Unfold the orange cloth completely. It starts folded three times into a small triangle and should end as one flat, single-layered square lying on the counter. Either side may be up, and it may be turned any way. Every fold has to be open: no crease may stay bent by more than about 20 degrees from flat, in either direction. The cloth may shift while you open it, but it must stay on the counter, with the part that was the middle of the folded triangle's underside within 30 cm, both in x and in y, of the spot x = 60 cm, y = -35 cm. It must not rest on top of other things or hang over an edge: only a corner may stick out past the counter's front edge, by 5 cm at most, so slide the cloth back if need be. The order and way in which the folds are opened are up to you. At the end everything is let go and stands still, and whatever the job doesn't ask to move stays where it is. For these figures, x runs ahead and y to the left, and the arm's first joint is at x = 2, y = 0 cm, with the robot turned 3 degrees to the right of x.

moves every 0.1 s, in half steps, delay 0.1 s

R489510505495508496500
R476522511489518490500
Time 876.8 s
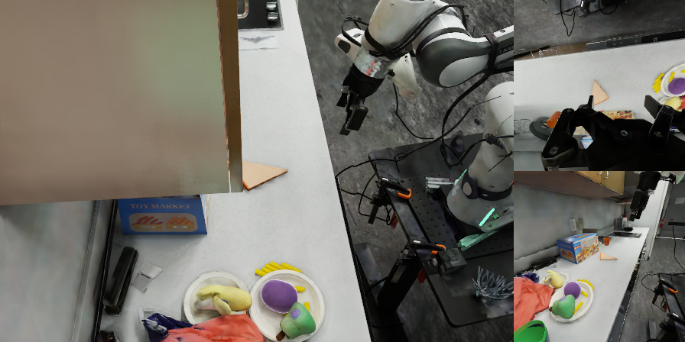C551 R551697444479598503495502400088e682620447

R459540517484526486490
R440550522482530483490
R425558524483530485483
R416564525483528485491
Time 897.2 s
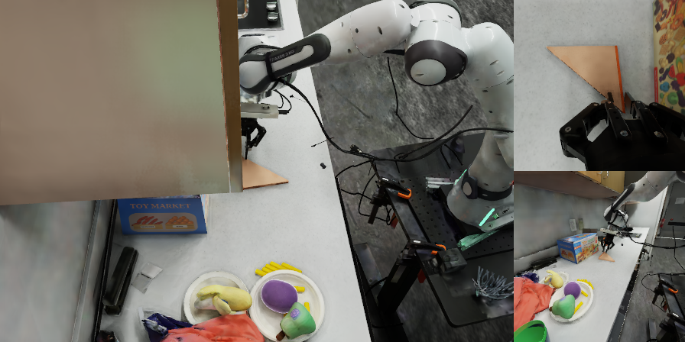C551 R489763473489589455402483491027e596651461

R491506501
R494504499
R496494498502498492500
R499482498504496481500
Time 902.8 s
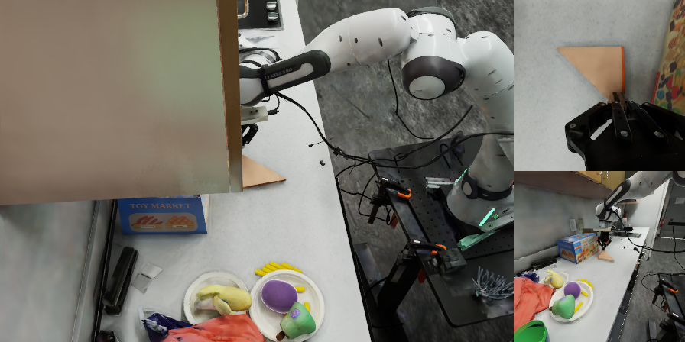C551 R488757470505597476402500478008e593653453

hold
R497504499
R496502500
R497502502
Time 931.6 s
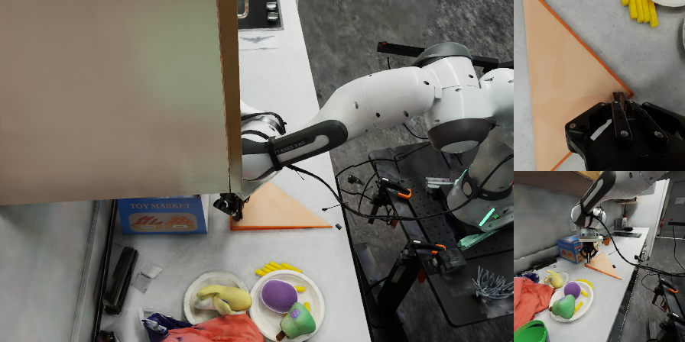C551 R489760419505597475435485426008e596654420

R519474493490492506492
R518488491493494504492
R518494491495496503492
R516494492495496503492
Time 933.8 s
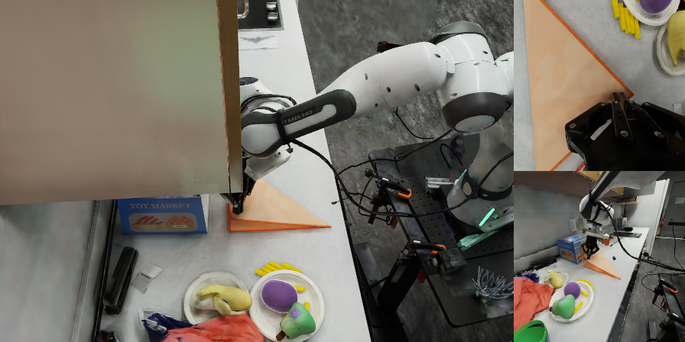C551 R490750421489589456441458431008e604642428

R550412534453498537492
R555416531453498537492
R557420530455498538492
R561426532455496538492
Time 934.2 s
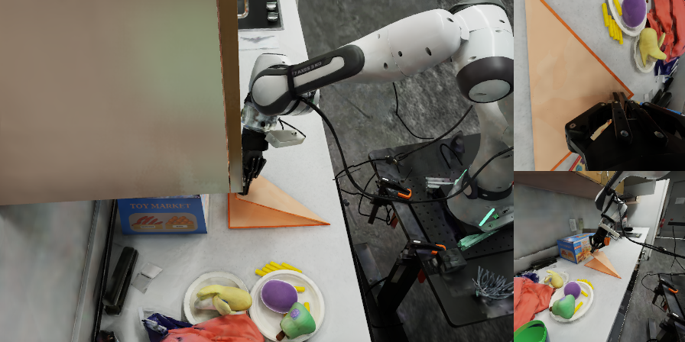C551 R494741427474575440450436442008e610635436

R563428531454496536492
R564432537453496537492
R564436540453496537492
R564442544453496537492
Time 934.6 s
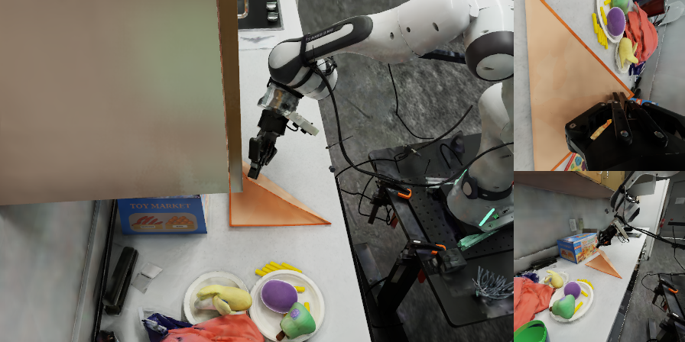C551 R501733434462554425464417458008e616630444

R564448544454496539492
R563456547454498539492
R561462551454498539492
R557472556454498539492
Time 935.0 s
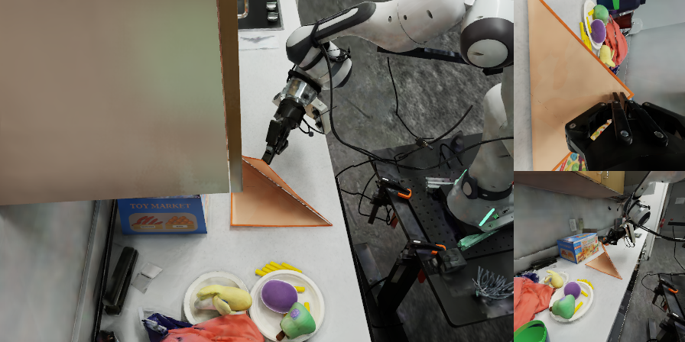C551 R510728442455527415482404479008e616631451

R552480559455498538492
R549490561455498538492e443556567
R547496562455498538492e436570574
R539500553459498533492
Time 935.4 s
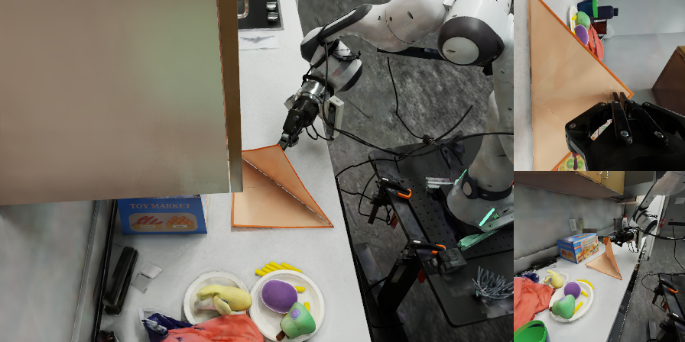C551 R519726450452499412501400500008e610636459

R529504545466496529492
R513502527477494520492
R501500516486494511492
R493498507492494505519
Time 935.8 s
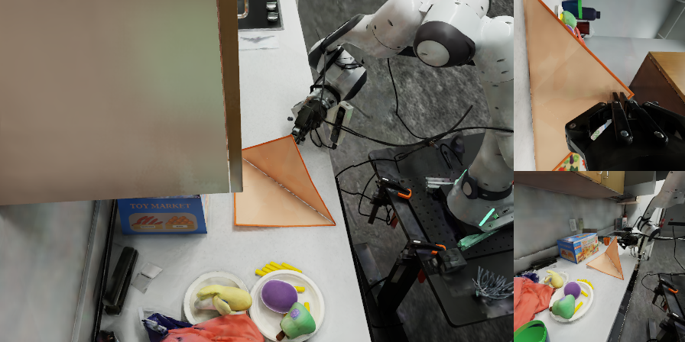C551 R524727456452482414512402514008e605643466

R490496506495494503518
R491496508497496502518
R493492507497496502508
R493490507
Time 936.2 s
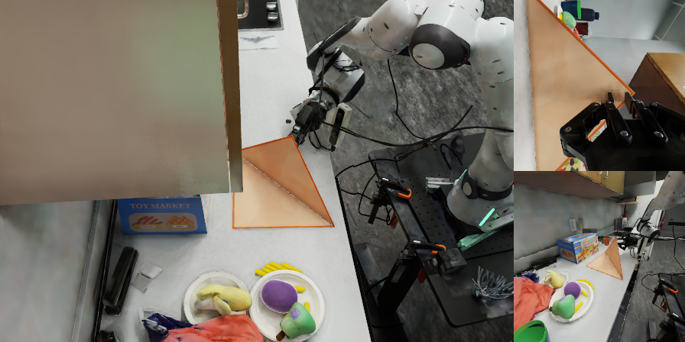C551 R523727455453481414513402514027e604644466

R493490507
R495490508
R499494506
R500496504
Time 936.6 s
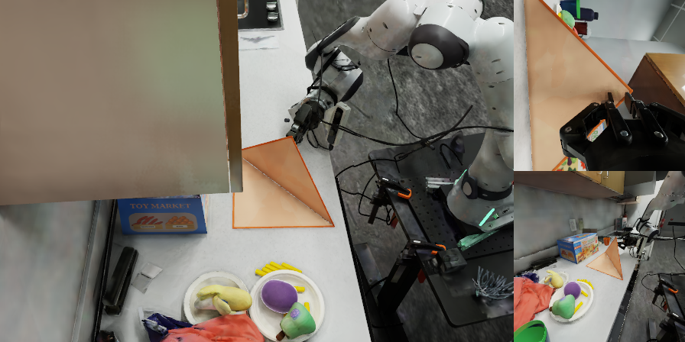C551 R522726456454480414514402515027e603645467

hold
hold
R513502509511486495500
R523504521522472493500
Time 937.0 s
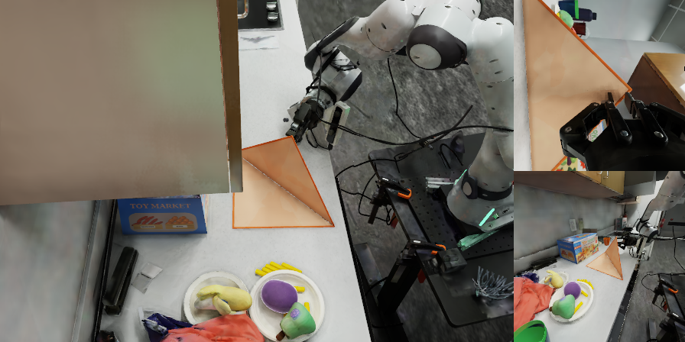C551 R522726457455480413514402516027e603645468

R533508536531462492500
R538510549537456491500
R544514557540454491500
R549520559540454491500
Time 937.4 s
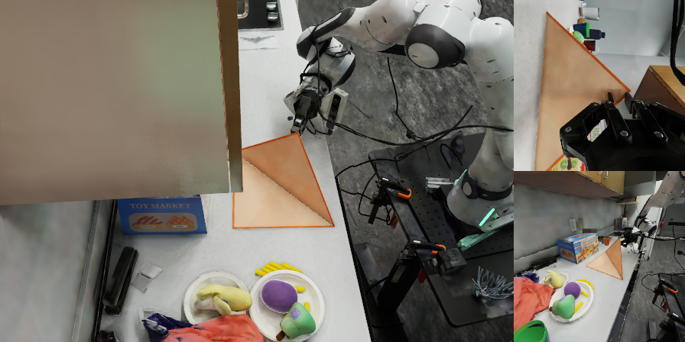C551 R528726462472495404508400503027e603646469

R553522564540454491500
R555522567538452490500
R554516570538452490500
R551510572540452491500
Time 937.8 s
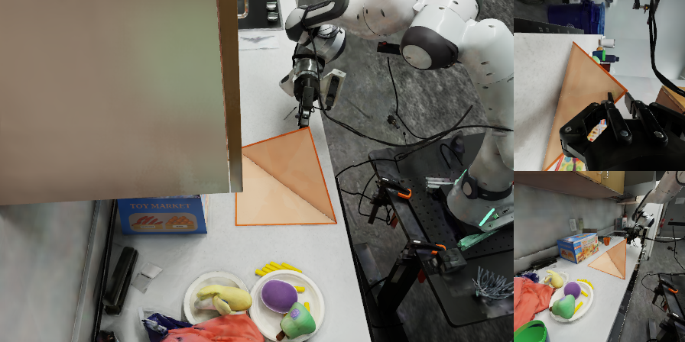C551 R536728471494514401505401486027e602648471

R546498572538452492520
R542490573539452494520
R537480573539450494538
R535474573539450494528
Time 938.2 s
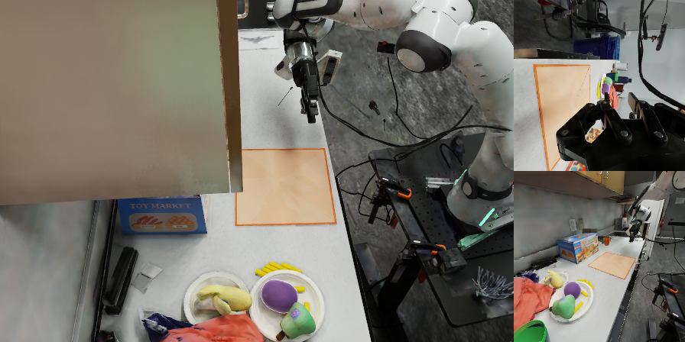C551 R542727481517531407505405469048e600651472

R532470572537450495540
R529466572537450495531
R520478554528462499521
R510490534517474501512
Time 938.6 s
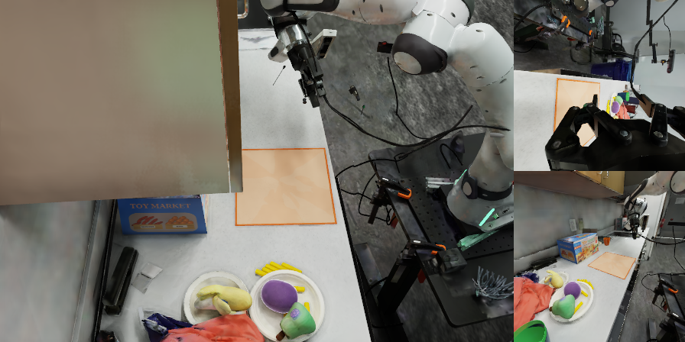C551 R547721490537545419509411454085e599653473

R505500518508484502500
R506506513504488502500
R506504510504490502500
R508502509504492502500
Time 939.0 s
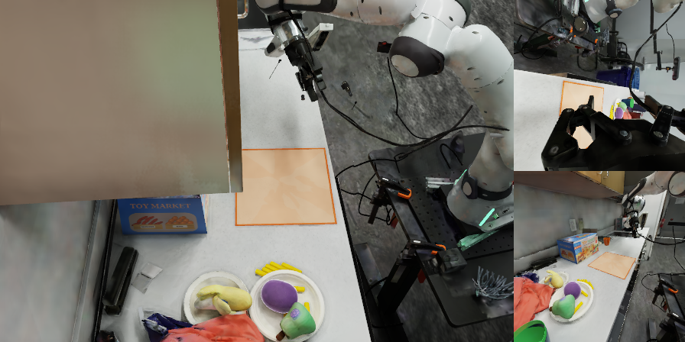C551 R547722492540547422511413452088e598654473

R505498504502494503500
hold
hold
hold
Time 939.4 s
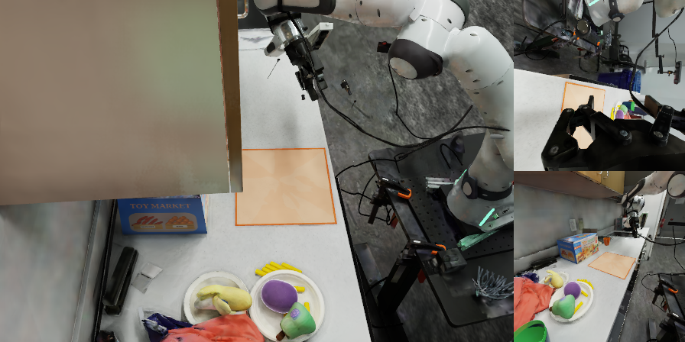C551 R547721492542549424513413452088e597654472

hold
hold
hold
hold
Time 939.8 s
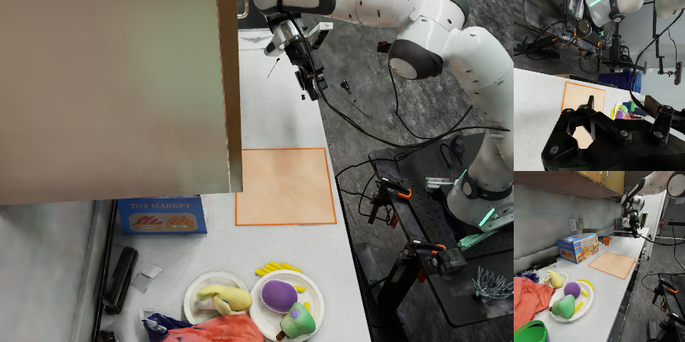C551 R547721493542549424513413452088e597654472

hold
hold
hold
hold
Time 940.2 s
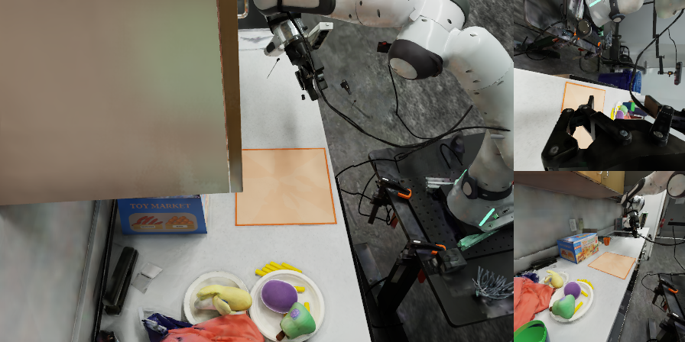C551 R547721493542549424513413452088e597654472

hold
hold
hold
hold
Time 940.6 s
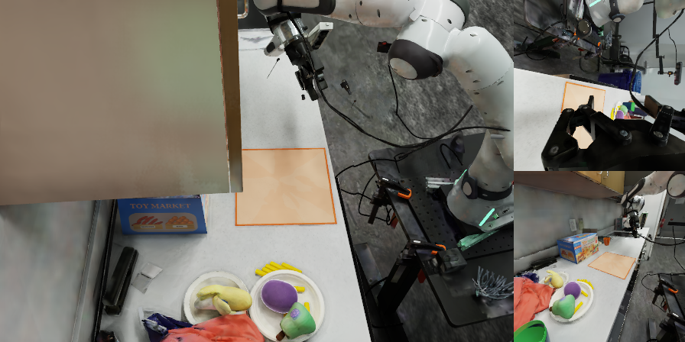C551 R547721493542549424513413452088e597654472

done
